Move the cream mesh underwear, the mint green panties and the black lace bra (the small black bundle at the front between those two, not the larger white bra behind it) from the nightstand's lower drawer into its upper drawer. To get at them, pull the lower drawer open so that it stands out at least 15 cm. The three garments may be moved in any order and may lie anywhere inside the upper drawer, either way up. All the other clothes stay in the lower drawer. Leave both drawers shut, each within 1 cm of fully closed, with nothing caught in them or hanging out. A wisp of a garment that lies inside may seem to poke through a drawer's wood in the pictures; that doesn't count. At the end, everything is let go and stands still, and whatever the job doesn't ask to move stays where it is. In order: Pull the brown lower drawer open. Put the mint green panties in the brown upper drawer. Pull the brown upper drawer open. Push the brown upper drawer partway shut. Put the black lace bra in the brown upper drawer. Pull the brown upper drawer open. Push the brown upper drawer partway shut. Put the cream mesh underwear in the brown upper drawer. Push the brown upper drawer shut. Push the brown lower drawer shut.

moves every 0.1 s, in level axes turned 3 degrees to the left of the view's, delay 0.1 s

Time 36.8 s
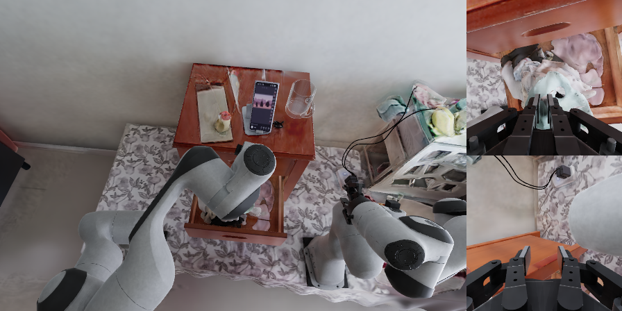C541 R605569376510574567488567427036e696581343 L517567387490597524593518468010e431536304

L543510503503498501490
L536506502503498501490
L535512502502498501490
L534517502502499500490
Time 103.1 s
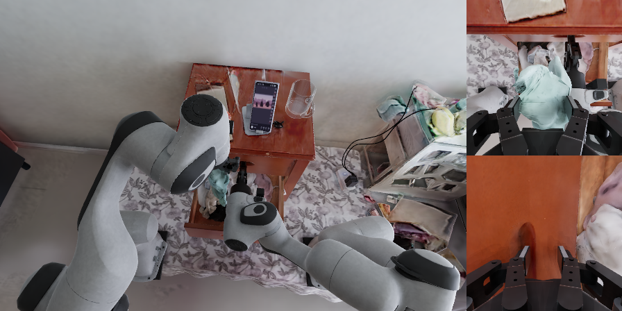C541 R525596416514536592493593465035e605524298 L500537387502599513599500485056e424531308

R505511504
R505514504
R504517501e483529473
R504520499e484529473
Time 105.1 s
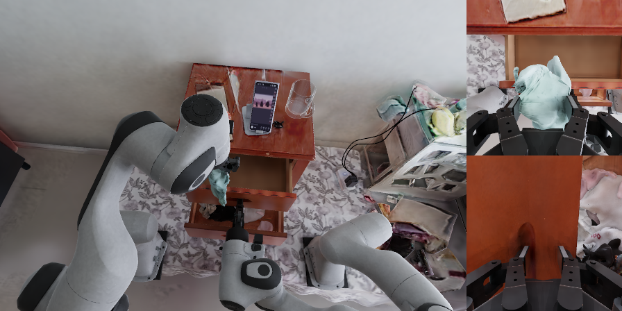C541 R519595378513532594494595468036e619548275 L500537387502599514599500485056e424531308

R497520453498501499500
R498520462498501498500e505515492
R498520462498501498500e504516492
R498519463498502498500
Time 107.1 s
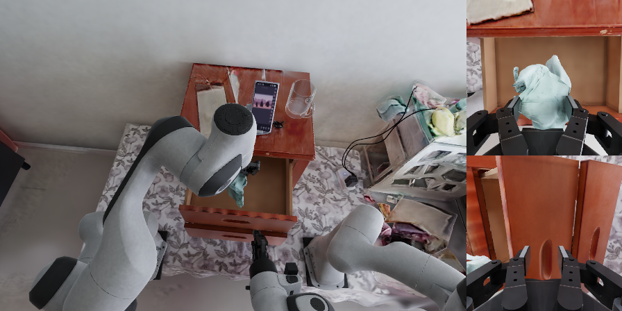C541 R530575345496562578490578438036e652546287 L513542387502599515599500483056e429530310

R535481509487496506508 L507493501
R536483516487496507508 L506494500
R535485521488496506500 L505496500
R532490524490497506512 L503498500
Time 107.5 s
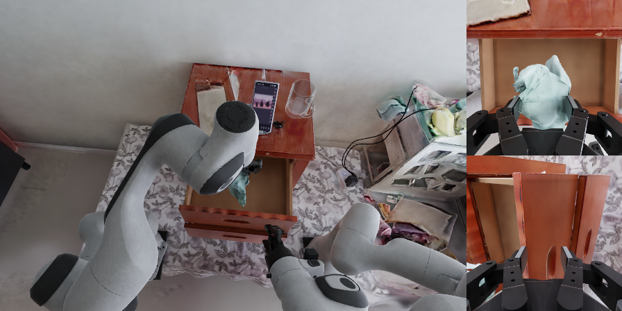C541 R538568347488573567489566426043e662548294 L515541387503599514599499484056e430529312

R527495523492498505512
R523499521494499504508 L498500499
R519501519496500503500 L496500498
R516501516497500502500 L496500498
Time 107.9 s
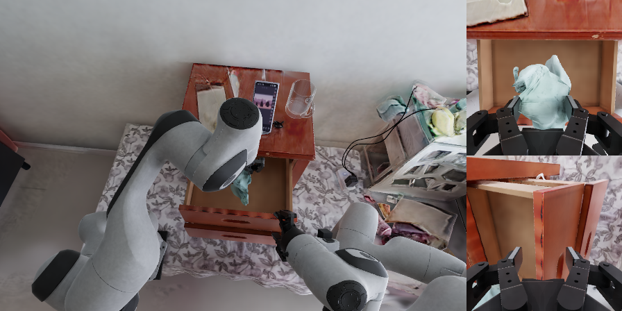C541 R545564353482579559488558419055e669550299 L516540387503599513599499485056e431528313

R513502513 L497500499
R512501511499500502500 L497500500
R511502510 L498500500
R511501510499500502500 L498500501
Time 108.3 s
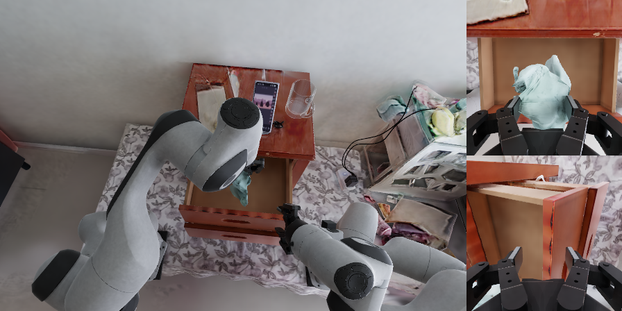C541 R547564357481581556488554417055e671552299 L516540387502599513599500485056e431528313

R511501510 L498500501
R509501509500500502500 L498500501
R508502507
R506503505
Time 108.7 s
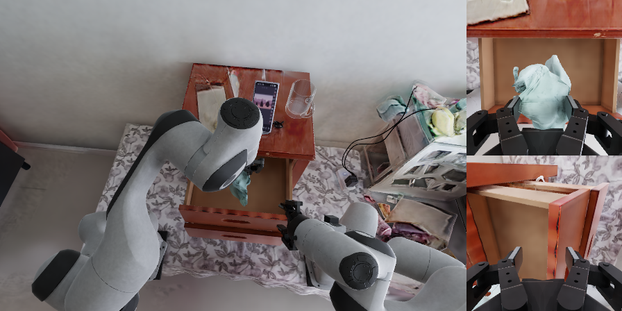C541 R549563359480582554488552416055e672553300 L516540387502599513599500485056e431528313

R506503504
R505503504
R505503504
R504502503
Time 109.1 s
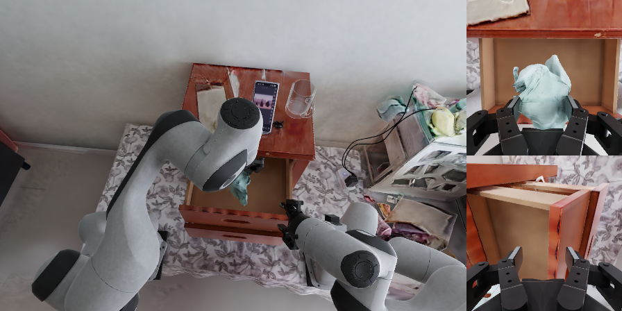C541 R549564359479582554488552416055e672554300 L515540387502599513599500485056e431528313

R503501503
hold
hold
R498499500
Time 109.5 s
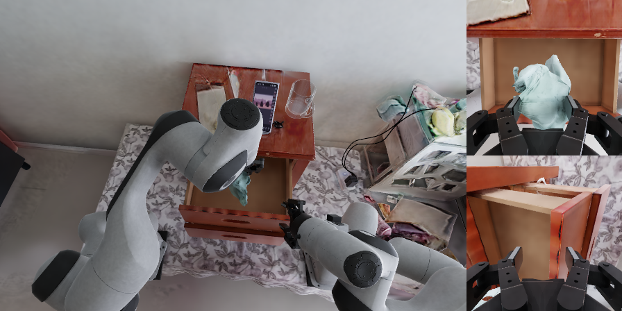C541 R551564360479581554487553416055e673556299 L515540387502599514599500485056e431528313

R497499500
R498500500
hold
hold
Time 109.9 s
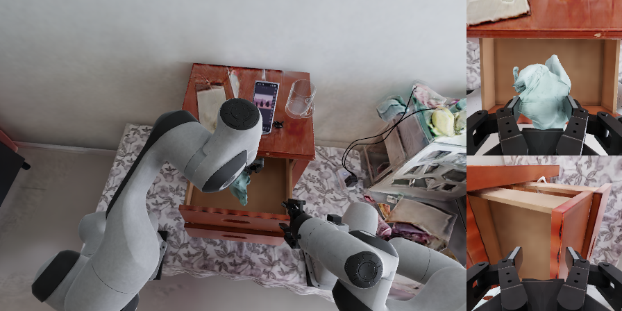C541 R551564360478581555487553416055e673556299 L515540387502599514599500485056e431528313

hold
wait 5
R499503501 L511511499
R499507500 L522521498
R500511500 L532530498
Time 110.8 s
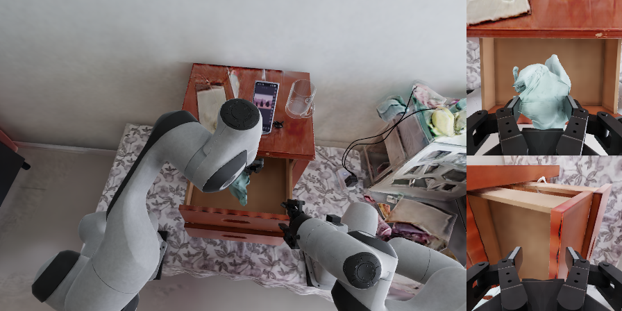C541 R550565360479581555487553416055e673556299 L515541387501599513599501485055e431528313

R500514500 L541535498
R500515499 L544536499
R501515498 L543534499500498498490
R501516496 L540536500500498497490
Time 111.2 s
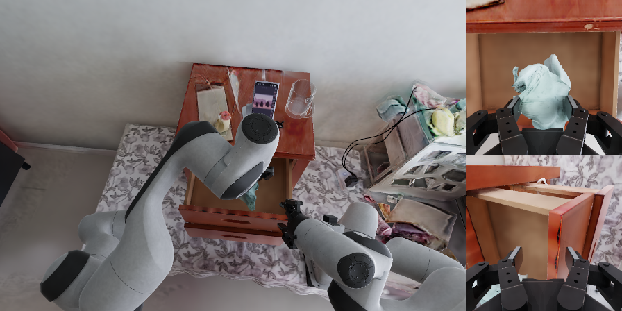C541 R550568361480581556488554417055e673556299 L524551386500599514599503483055e434529312

R501518495 L538538501500498497490
R501516494498500503500 L532534501500498497490
R502518494498500503500 L526537502499498497490
R502519494498500503500 L522540503499499496490
